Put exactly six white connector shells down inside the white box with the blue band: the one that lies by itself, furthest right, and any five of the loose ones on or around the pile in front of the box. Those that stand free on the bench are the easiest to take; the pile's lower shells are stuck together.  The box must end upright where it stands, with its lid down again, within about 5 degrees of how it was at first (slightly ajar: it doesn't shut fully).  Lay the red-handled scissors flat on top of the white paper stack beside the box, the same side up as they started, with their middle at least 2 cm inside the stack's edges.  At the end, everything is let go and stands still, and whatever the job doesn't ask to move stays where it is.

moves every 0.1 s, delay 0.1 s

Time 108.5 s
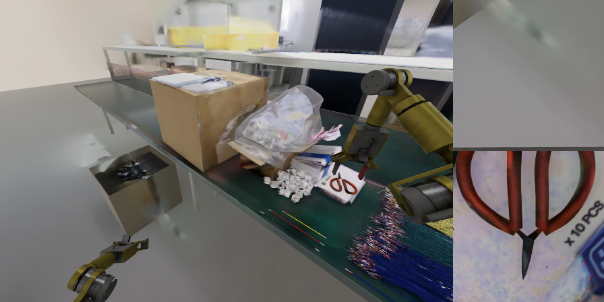C531 R613622389495600504403494525082e625572321 L394708381498567575600499503084e391651238 E500532

R502484492504495504500e514509495
R505479487506493504500e519510493
R508476482507493503500e523511490
R512475479508492502500e523510489
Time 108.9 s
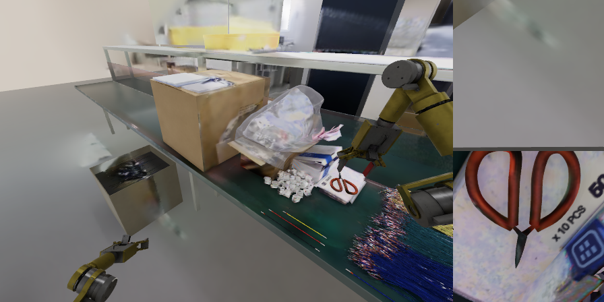C531 R614614384489599510402488517082e630574319 L394708381498567575600499503084e391651239 E500532

R514477477507492500500e522509489
R514481478507493499500e519507490
R512486482506494499500e515507491
R508492489504497499500e509503495
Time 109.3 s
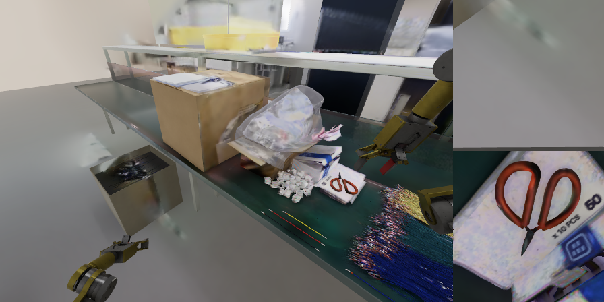C531 R620604374487597520401486503082e639578314 L394708381498567575600499503084e391651239 E500532

R503497496e503501498
hold
hold
hold
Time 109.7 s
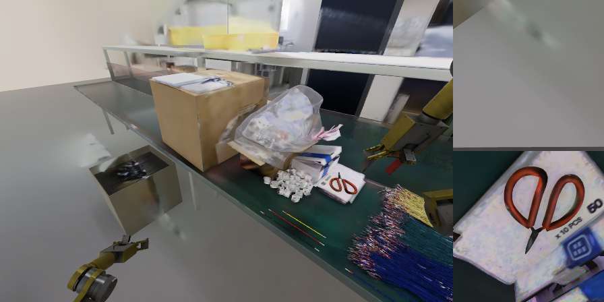C531 R621603373487597521401487502082e641579313 L394708381498567575600499503084e391651239 E500532

hold
hold
hold
hold
